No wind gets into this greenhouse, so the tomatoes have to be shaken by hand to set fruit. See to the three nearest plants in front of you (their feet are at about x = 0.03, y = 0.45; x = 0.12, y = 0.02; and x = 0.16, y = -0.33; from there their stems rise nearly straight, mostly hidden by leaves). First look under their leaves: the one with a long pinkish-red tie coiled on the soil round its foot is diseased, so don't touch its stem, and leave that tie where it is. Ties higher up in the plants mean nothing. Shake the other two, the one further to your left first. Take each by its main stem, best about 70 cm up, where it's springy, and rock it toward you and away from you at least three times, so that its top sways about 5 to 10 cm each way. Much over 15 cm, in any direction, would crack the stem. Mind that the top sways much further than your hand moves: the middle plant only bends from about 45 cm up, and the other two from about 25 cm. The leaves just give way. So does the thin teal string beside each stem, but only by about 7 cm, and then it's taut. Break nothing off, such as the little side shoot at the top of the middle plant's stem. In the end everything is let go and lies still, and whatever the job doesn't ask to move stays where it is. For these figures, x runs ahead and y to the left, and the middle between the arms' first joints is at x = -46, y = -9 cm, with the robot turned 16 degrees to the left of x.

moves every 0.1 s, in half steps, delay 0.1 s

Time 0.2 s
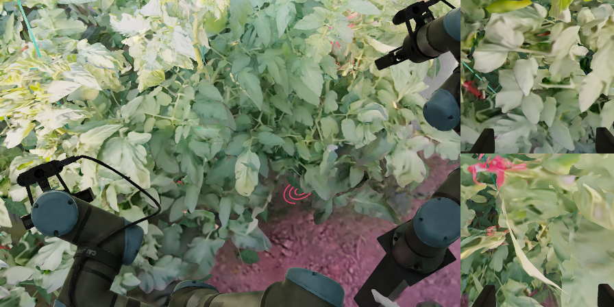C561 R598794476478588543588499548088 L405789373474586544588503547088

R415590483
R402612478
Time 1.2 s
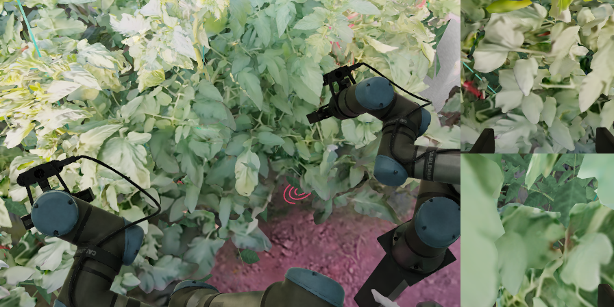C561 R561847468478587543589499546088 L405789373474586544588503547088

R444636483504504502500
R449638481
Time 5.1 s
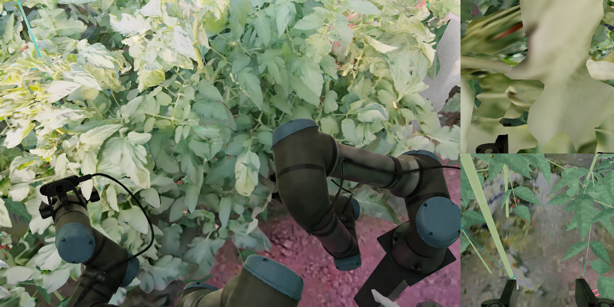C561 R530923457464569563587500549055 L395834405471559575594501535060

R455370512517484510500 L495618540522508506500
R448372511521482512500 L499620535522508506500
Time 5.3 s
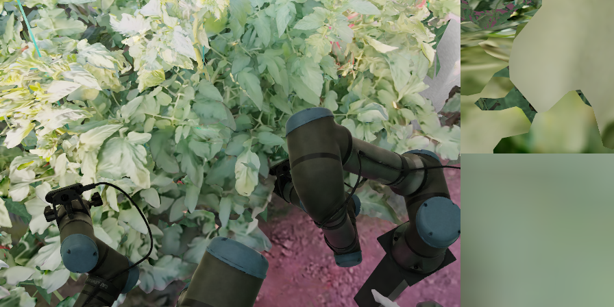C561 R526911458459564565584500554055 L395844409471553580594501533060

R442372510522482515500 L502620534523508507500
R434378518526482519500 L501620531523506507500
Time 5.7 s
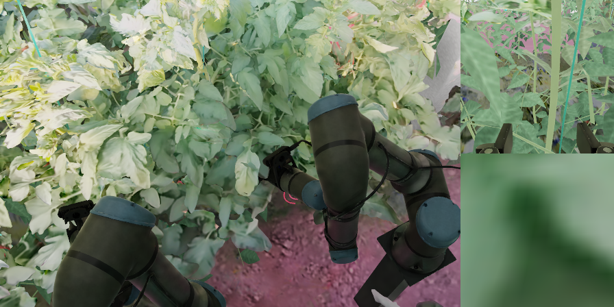C561 R513889461444547568577500563055 L395866415473539588596501529060

R424438531525488523500 L501592522518504504500
R445470527517492515500 L501562516514502502500
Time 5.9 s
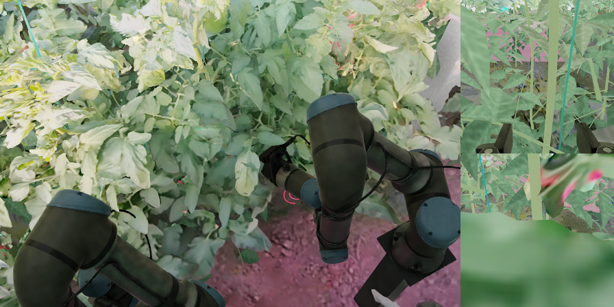C561 R506882464438537569575500567055 L395875417474534590596500528060

R462486520511496510500 L501542512510500502500
R484498510505498503500 L502518505
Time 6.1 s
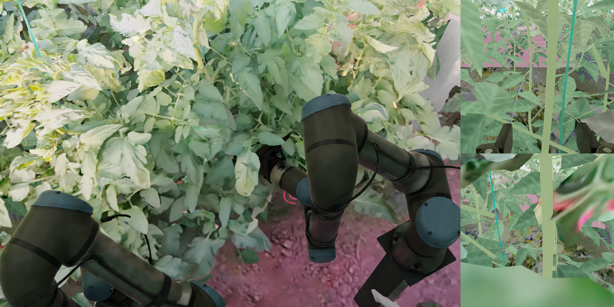C561 R502881466436532569573500568055 L395879418474530592596500528060

R493500506 L499508502
hold
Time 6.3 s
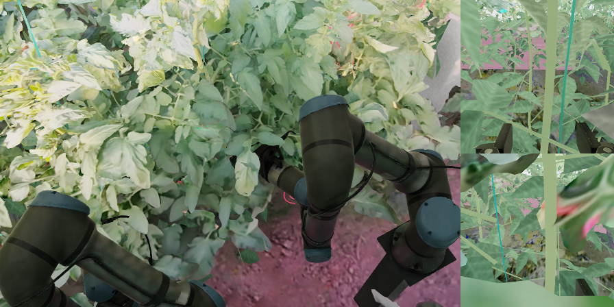C561 R502881466435531570573500568055 L395880418473529592596500528060

hold
hold
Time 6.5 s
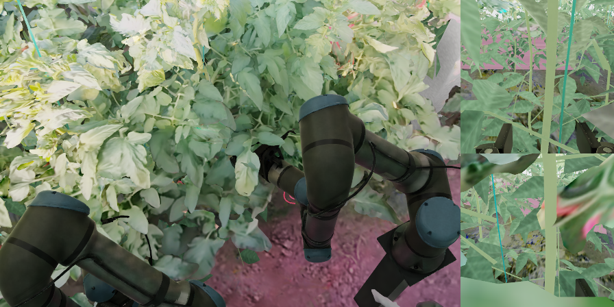C561 R502880466435531570573500568055 L395880418473529592596500528060

hold
L496492531499502502500
L495482562499502506500
L488476592499502506500
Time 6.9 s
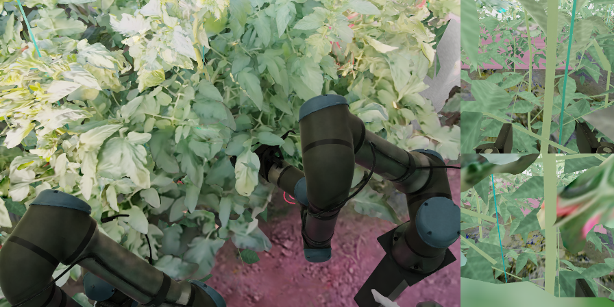C561 R502880466435531570573500568055 L395879423474530592596501527060

L485478599499500506500
L482486582
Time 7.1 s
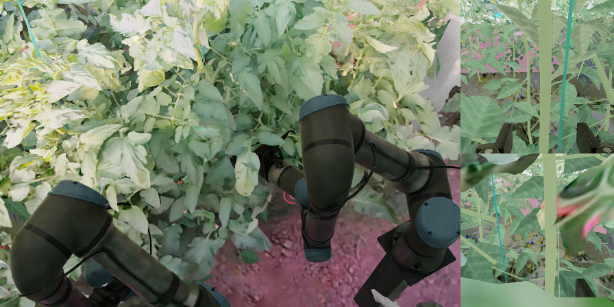C561 R502880466435531570573500568055 L393878432473529592596503527060

L488492558
L493498525500500500460
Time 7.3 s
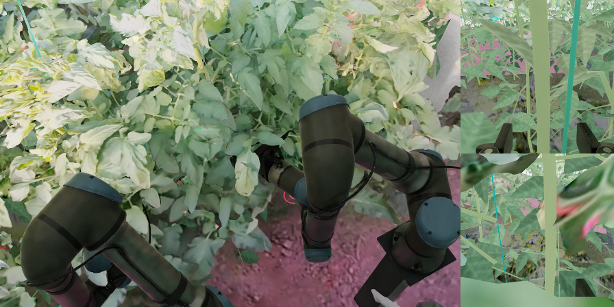C561 R502880466435531570573500568055 L392877438473529592596504527060

L497498512500500500460
L498500499500500500460
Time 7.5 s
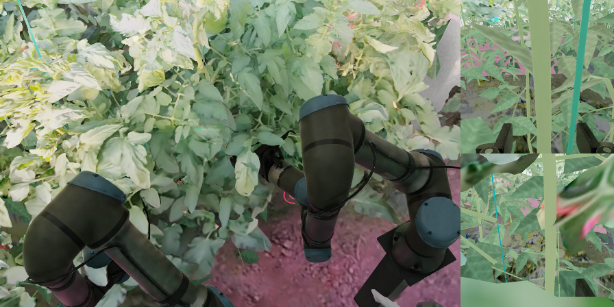C561 R502881466435531570573500568055 L392877439473529592596504527043

L498498499500500500460
L500498500500500500473
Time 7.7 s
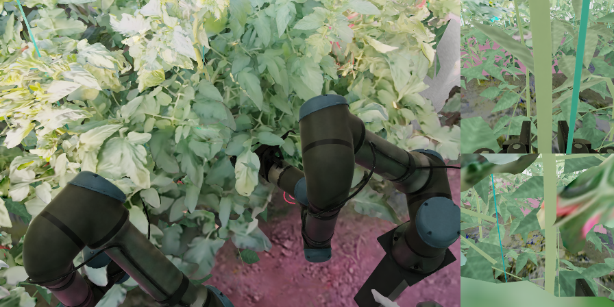C561 R502881466435531570573500568055 L391877439473529592596504527019

L500498500500500500480
L500498500500500500489
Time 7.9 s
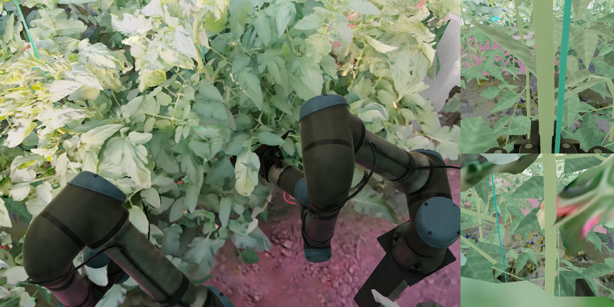C561 R502881466435531570573500568055 L391877439473529592596504527011

L500498500500500500489
L500498500500500500489
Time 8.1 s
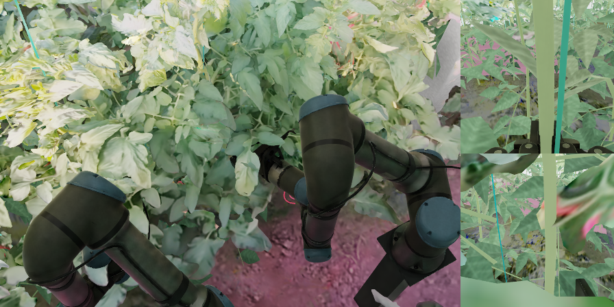C561 R502881466435531570573500568055 L392877439473530592596503527011

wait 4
L509500485
L518500466
L528502449
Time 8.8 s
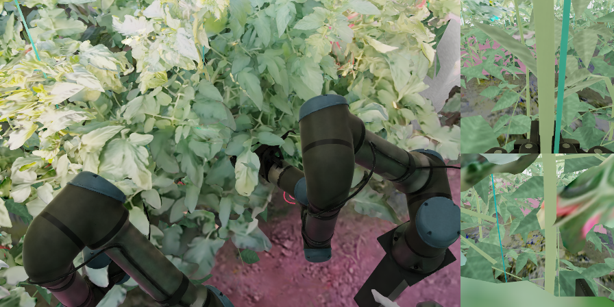C561 R502881466435531570573500568055 L393877437473530592596503527011

L531502444
L520502463
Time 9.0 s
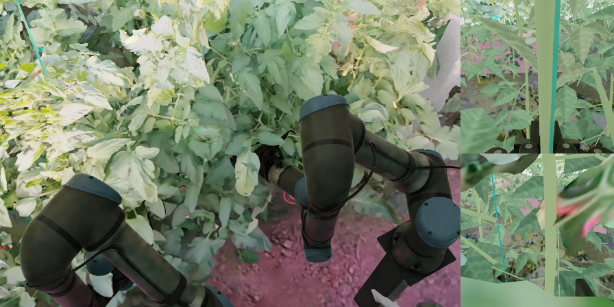C561 R502881466435531570573500568055 L396877431473530592596503527011

L509500485
L480498539
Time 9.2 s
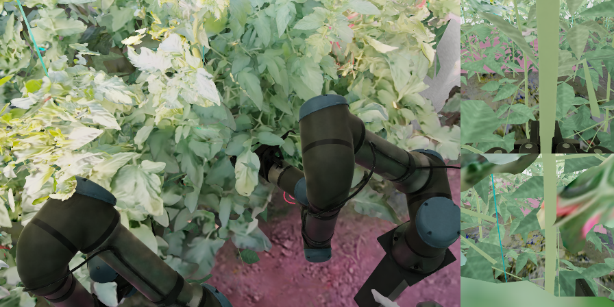C561 R502881466435531570573500568055 L397877429473530592596503527011

L461496579
L445500609
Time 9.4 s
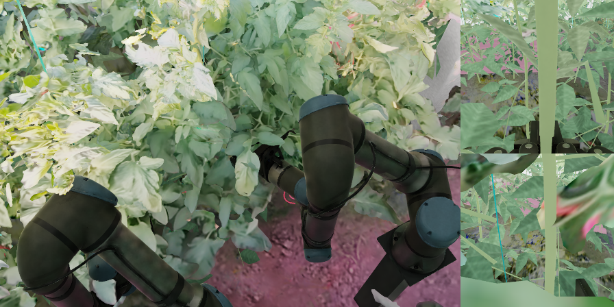C561 R502881466435531570573500568055 L393877436473529592596504527011

L446504607
L464504567
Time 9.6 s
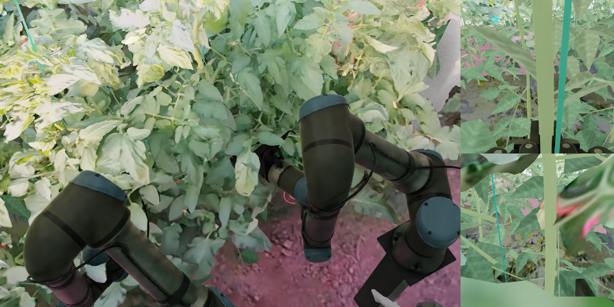C561 R502881466435531570573500568055 L388877446473530592596504527011

L485502526
L520498461
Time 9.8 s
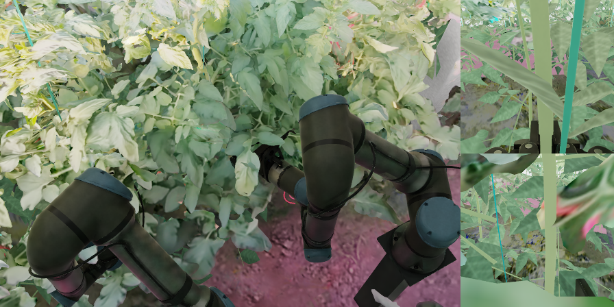C561 R502881466435531570573500568055 L386877449473530592596503527011

L541496422
L556500394
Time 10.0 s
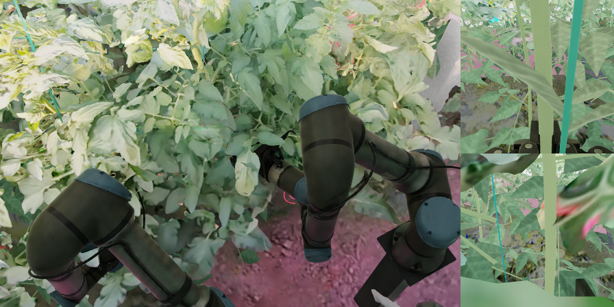C561 R502881466435531570573500568055 L390877443473529592596504527011

L556504394
L535506435
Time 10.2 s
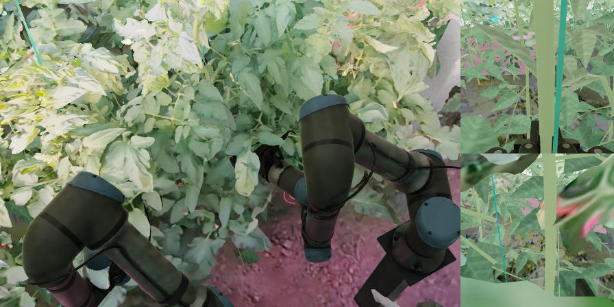C561 R502881466435531570573500568055 L395877433473529592596504527011

L515504474
L479500541
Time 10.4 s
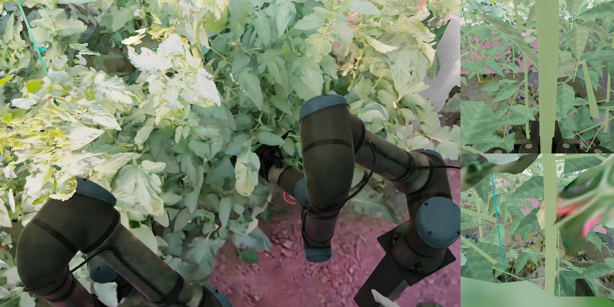C561 R502881466435531570573500568055 L397877430473529592596504527011

L459498578
L444502606
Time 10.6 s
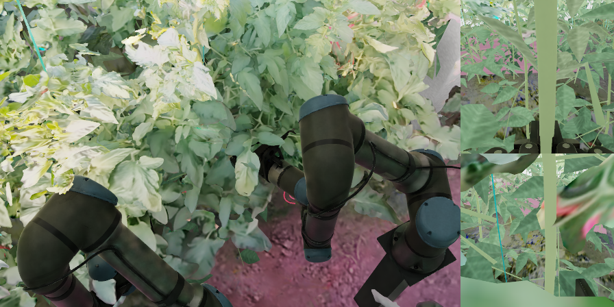C561 R502881466435531570573500568055 L393877436473529592596504527011

L446506605
L467506566
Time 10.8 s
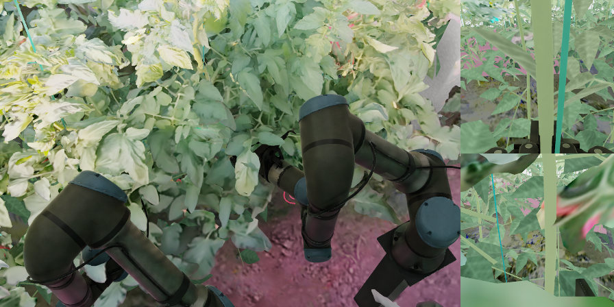C561 R502881466435531570573500568055 L388877446473529592596504527011

L487504527
L520500461
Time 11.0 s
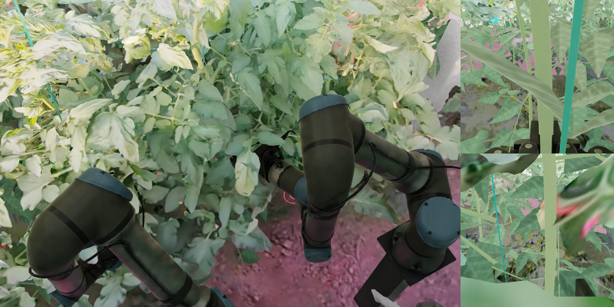C561 R502881466435531570573500568055 L386877449473529592596504527011

L541498422
L556502394
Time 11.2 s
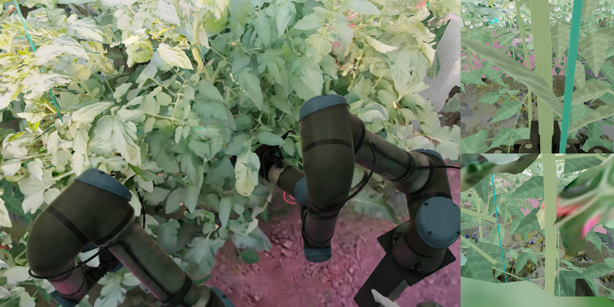C561 R502881466435531570573500568055 L390877443473529592596504527011

L556506394
L535508435
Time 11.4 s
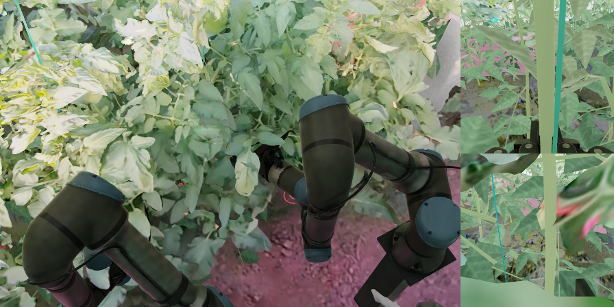C561 R502881466435531570573500568055 L395877433473529592596504527011

L515506474
L479502541
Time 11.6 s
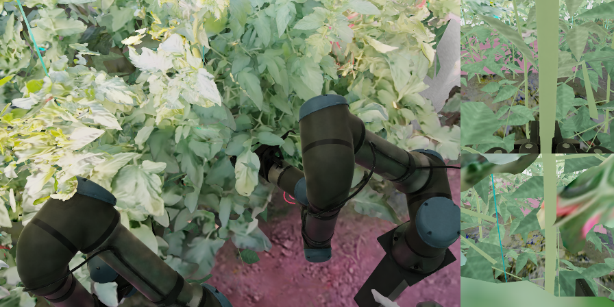C561 R502881466435531570573500568055 L397877430473529592596504527011

L459500578
L444502606
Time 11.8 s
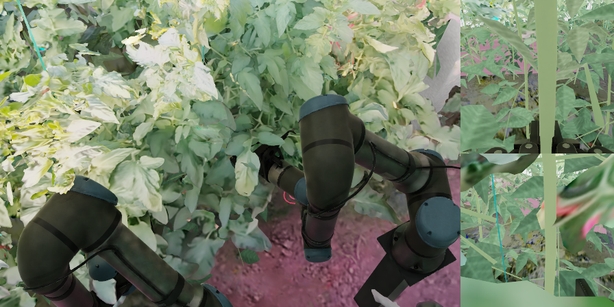C561 R502881466435531570573500568055 L393876436473529592596504527011

L445508604
L465508565
